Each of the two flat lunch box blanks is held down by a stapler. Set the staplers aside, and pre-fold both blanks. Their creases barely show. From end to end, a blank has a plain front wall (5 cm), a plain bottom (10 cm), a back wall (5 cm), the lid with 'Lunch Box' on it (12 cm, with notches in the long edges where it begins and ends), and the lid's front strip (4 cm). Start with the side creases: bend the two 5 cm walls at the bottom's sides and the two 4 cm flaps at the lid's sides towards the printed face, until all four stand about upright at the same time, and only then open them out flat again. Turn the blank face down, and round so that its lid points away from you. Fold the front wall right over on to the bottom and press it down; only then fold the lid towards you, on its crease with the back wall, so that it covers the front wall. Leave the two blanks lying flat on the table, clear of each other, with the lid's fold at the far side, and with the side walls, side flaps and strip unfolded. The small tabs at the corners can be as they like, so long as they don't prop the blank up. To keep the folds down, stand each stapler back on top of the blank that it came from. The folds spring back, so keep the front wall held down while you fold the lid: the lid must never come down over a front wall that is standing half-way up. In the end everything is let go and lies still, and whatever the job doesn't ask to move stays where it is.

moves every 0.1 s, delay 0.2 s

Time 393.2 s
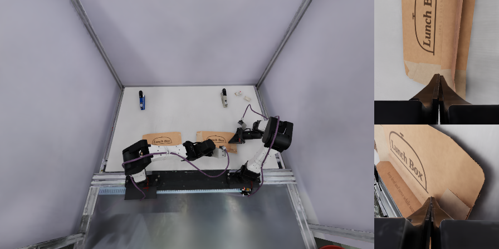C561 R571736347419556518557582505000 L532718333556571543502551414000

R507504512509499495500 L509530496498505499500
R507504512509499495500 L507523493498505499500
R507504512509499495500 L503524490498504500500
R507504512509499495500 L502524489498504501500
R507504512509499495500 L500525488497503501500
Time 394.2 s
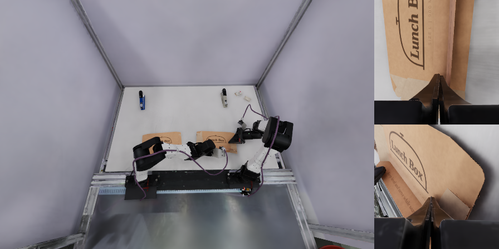C561 R571736347419556518557582505000 L534731336556571542499551414000

R507504512509499495500 L498520488497503502500
R507504512509499495500 L498518488497503502500
R507504512509499495500 L497516488497503502500
R507504512509499495500 L498514488497503502500
R507504512509499495500 L498514488497503503500
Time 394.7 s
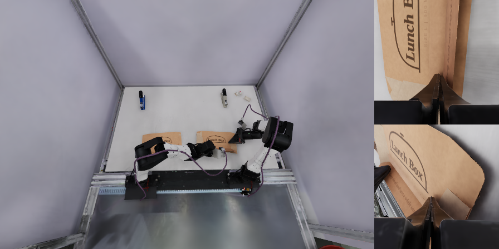C561 R571736347419556518557582505000 L535733336557570542500551414000

R507504512509499495500 L497514487497503503500
R507504512509499495500 L497513488497503503500
R507504512509499495500 L497511490497502503500
R507504512509499495500 L496510491497502503500
R507504512509499495500 L496509493497501503500
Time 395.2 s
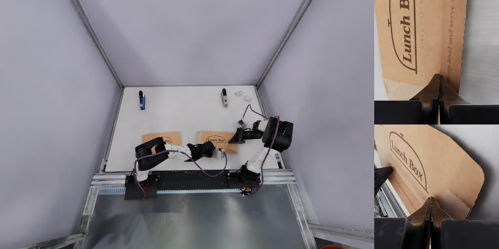C561 R571736347419556518557582505000 L535734335558570542499552414000

R507504512509499495500 L496508494497501503500
R507504512509499495500 L495508495497501503500
R507504512509499495500 L495507496497501503500
R507504512509499495500 L495507496498501502500
R507504512509499495500 L495507496498500502500
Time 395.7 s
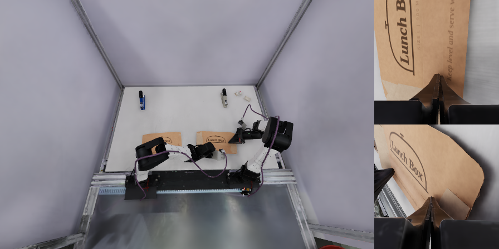C561 R571736347419556518557582505000 L535734334558570541498551414000

R507504512509499495500 L495507497498500502500
R507504512509499495500 L495507497498500503500
R507504512509499495500 L495507497498500503500
R507492506509501495500 L494495498498501503500
R506480499509504495500 L492483499498502503500
R514477503509504495500 L483474506498502503500
R520476508508503496500 L474466515498502502500
R521477516507503499500 L475462522
R519484516506501501500 L475463537504499496500
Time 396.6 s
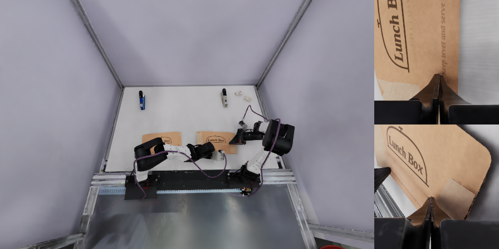C561 R572735345422559520561579507000 L534735332557573537495548413000

R515490514505500502500 L479467543507499494500
R513494511504500503500 L482474542508500495500
R509494510505500502500 L489483536508500495500
R507492511506500502500 L498486529509500494500
R504491511507500501500 L504486524509500493500
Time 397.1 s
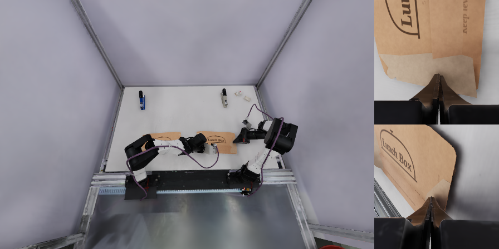C561 R578735347423560522563578506000 L522733339553579532493542409000

R504493512507500501500 L508488523510500492500
R504495512507500501500 L510489524510499492500
R504496512507500501500 L509492522509498493500
R505497512508500500500 L507493520508498494500
R506498512508500499500 L504497518507498496500
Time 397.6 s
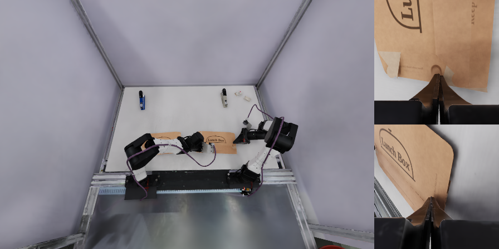C561 R579736347422559522561579505000 L520735342555577531491543410000

R506500511508500498500 L502500517506498497500
R506501511508500498500 L500503516506498498500
R506503511508499498500 L498505514505497499500
R506503511508499498500 L496505513504497500500
R506502511508499498500 L494505512503497502500
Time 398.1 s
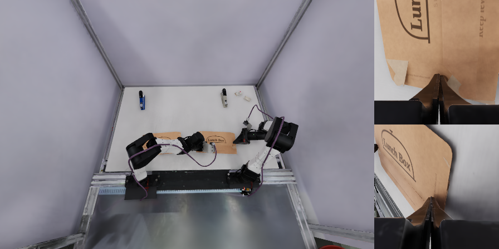C561 R579736347422558522560580503000 L523735343559573534493547412000

R507502511508499497500 L492505511502497502500
R507502511509499496500 L491505510502497503500
R507502511509498496500 L491505510502497503500
R507502511509498496500 L491505510502497503500
R507502511509498496500 L491505510502497503500
R507502511509498496500 L491505510502497503500
R507490511509498496500 L491494510502497503500
R507478511509498496500 L491484510502497503500
R507466511509498496500 L491473510502497503500
R508456512509499495500 L491463510502497503500
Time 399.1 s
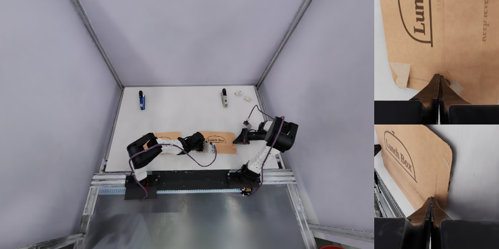C561 R578736347420556523558581503000 L524735344560572535494548412000

R506446513509500497500 L493453511503497501500
R503441511508500500500 L499442515505497497500
R499451518507501499514 L493442528507491493514
R497463525507502497508 L483449539507486490508
R495472530507503495507 L473459546506482490508
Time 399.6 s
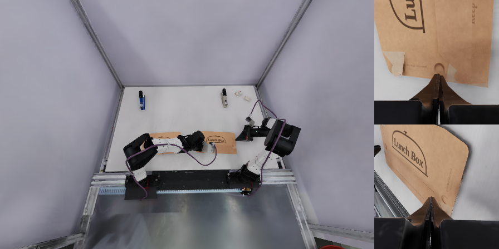C561 R581727349424561523564577508000 L520731341554579530489542410000

R495476536508504494504 L467466548505480490500
R499476543510505493506 L465470545504480490506
R501476546512505492500 L467470542504480490506
R501475548513505492506 L467468543505480489511
R500476548513505492506 L467467544506480489507
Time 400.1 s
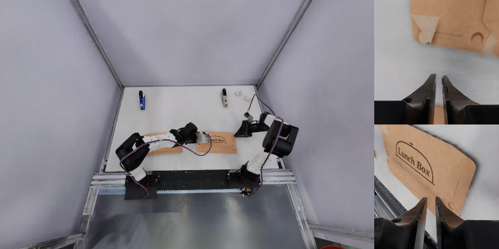C561 R579724355428566522569572506013 L508727352550578538508539408011

R500476546513505492505 L467468543506481489505
R500476547513505492507 L466468544506480490507
R500476548512504492507 L466468544507480490507
R499476548512504493505 L466468544507481491505
R499477548512504493507 L465467545507481491507
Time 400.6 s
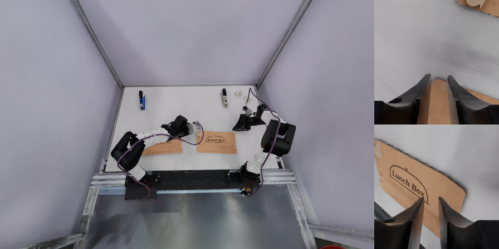C561 R579723366437573528577563508023 L495726363545577545531534411023

R498479546511504493507 L464466546507480491507
R498478545511504493505 L466464547508481491505
R498477547512504493507 L466463550509480491507
R498476548513504493507 L466464551508481492507
R498476547513503493505 L465468550507481493505
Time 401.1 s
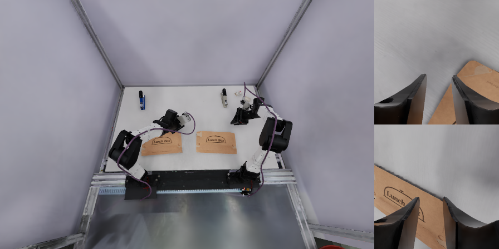C561 R579723377446578532583554508032 L481726372539577550550528418032

R498475548513503493507 L463472549506481494507
R497474548513503493507 L461474547506480494507
R497474547513503493505 L461473546506481495505
R497473547513503493507 L460472547506480495507
R497473547513503493507 L459471548506480495507
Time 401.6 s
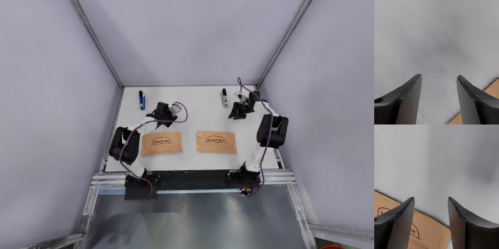C561 R578723390457582537590543509044 L467723385531577556570521432045

R497473547513503494505 L459472546506480496505
R497472548513503494507 L457473545506480496507
R496472548513503494507 L456473545506480496507
R496471547513503494505 L455473545506480497505
R495471545513503493507 L454472545506480497507
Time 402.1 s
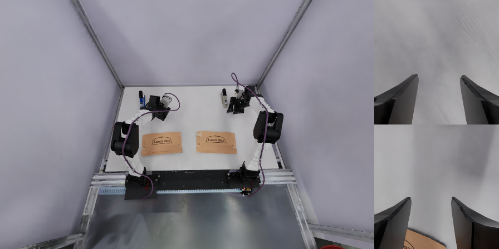C561 R578723401467585541594532508055 L454722396523578559584515448055

R495471544512503493507 L453473544505480497507
R495471543512503494505 L453473542505480498505
R495471543511503494507 L451473542505479498507
R496471541511503494507 L450474541504479499507
R496471539510503494505 L449474540504479499505
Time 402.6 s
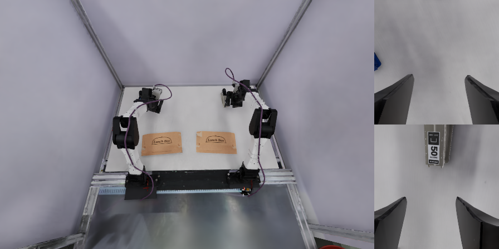C561 R577722414478585547597521508065 L441721408515579560594507467065

R495471538510503494507 L447474540504479500507
R495471537510503494506 L446475537503478500507
R495471535510503494505 L447475534503479501505
R495472527508502496500 L457476526504483502500
R496472523508502497507 L460477521504485503507
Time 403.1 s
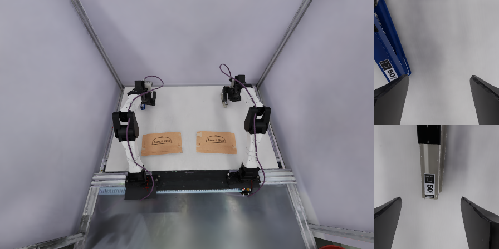C561 R577721427488585552599510507077 L428720421508580559599500486077

R496471521508502498507 L464477519504486504507
R496471521508502498505 L464474522505487504505
R495470520508501499500 L464475521505487505500
R494471518508501500500 L465476517505488505500
R494472515507500500500 L467477514505489505500
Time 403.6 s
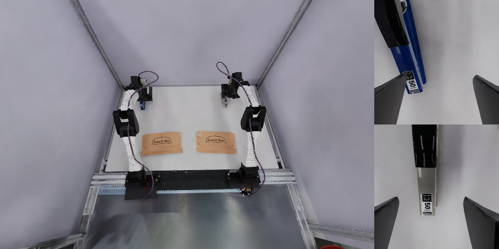C561 R577721433495584554600503505084 L421720427504582557600496499084

R495472514508500500500 L469476513505490505500
R494472514508500500500 L469475514506491506500
R494472514508500500500 L468475515507491506500
R494471515508500501500 L469476514507491506500
R494471514508500501500 L471476512507492506500
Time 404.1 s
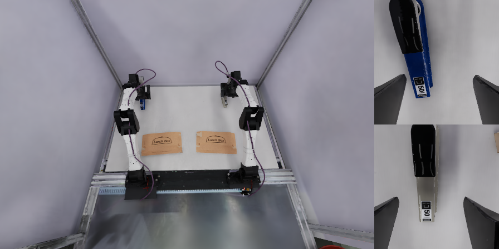C561 R577721436498584554600500504084 L418720429501584555600495505084

R495471510508500502500 L473475511507493507500
R494471508507499502500 L476475510507494507500
R494471509508499502500 L476474510508495507500
R494471509508499502500 L477474511508495507500
R494472509508499502500 L476475511508495507500
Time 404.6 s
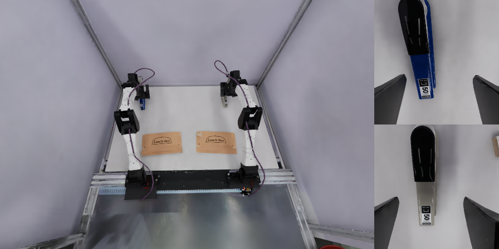C561 R577721437499584555600499504084 L416721430500585553599494508084

R495474508507499502500 L479476511508496506500
R496476507506500502500 L484481508506497505500
R498480505505500502500 L491489505504498503500
R498486502503500502500 L498491505503500502500
R499492500 L502492505503501501500
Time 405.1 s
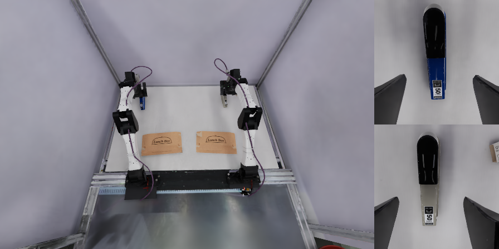C561 R576717439499581558600499504084 L410717432494582557599498513084

R499495499 L503492504503502501500
R500497499 L503496502
L503498500
L502499498
R501503499 L502499497
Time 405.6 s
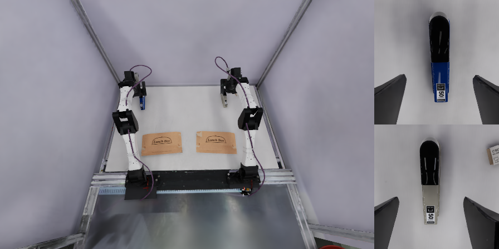C561 R575714439498580560600500504084 L409715433493580559599500513084

R501505499 L501499497
R501506499 L501495498
R501506499 L500494498
R501505499 L500495499
R501505499 L500496499
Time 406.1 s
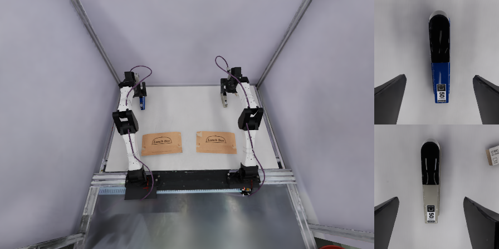C561 R575713439497580561600500504084 L409716433493581559599500513084

R501505499
R501505500
R501504500
R501502500
R501502501
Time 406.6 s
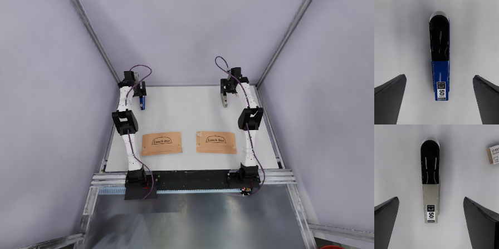C561 R575714439497580560600500504084 L409714433492580559599500513084

R500517499500500500494 L500517499499499499495
R499532498500499500494 L501530498500499499495
R499536497500499500495 L501534499
R499526502503499500493 L501531503502499500493
R498509510508499500494 L499520509505498500493
R498503512509499500500 L499516510506498501495
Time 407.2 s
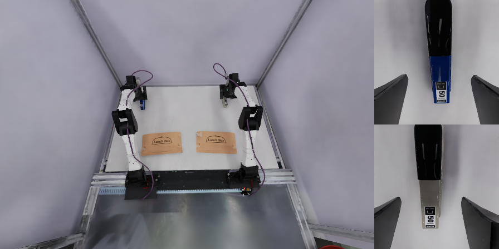C561 R575725435498584554600500504078 L410723429493583555599500513079

R498500510508499500500 L499514508505498500500
R498497509508499500500 L499510508504498500500
R498493508507499500500 L499504508504499500500
R498493507506499500500 L500504508504499500500
R498492508506499500500 L500508505
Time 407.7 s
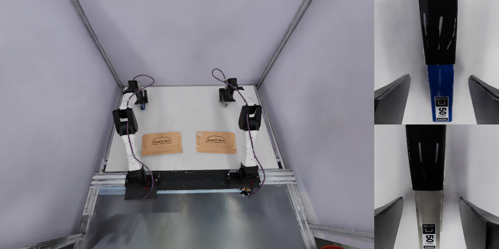C561 R575735435498583556600500504072 L410732430493582557599500513073

R499493506505499500500 L501509503
R499496504504499500494 L500509503501498499494
R498499503503498500494 L500510503501498499494
R499500502502499500495 L500510503501498499495
L500510502
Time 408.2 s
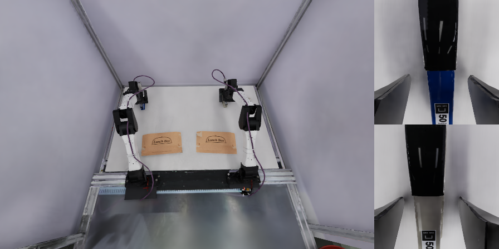C561 R575736437498581558600500504071 L410734430493581558599500513072

L500509502
L500507502
L501507502
L501508501
L501508501
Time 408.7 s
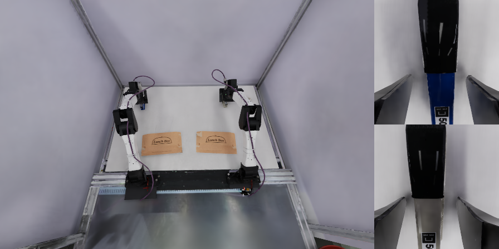C561 R575736437497580560600500504066 L410734431492580559599500513067

L501508501
L501508500
L501508499
L501508499
L501508499
